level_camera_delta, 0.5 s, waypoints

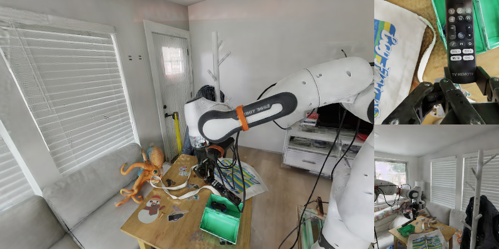R 54 451 513, 12 99 -8, -68 3 -74, 37. Camera 604, -3 35 93, 100 9 0

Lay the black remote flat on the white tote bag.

R539514537494437483463
